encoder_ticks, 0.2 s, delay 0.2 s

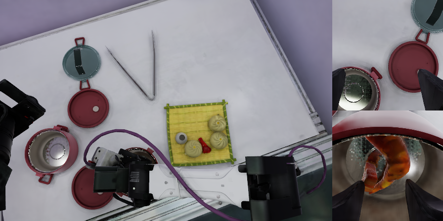R joints 70 118 88 -41 8 20, 157 98 51, 22 25 -94, 75 -66 0, 45. L joints -7 77 74 -31 -15 -17, 392 292 263, 81 16 -57, 26 -96 9, 82. Camera 156 -4 755, 22 -8 -97, -34 -94 0
2843,3386,3045,1579,2138,2275,45,1971,2925,2887,1690,1882,1856,82

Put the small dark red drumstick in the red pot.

2841,3338,3238,1342,2143,2285,45,1971,2925,2887,1690,1882,1856,82
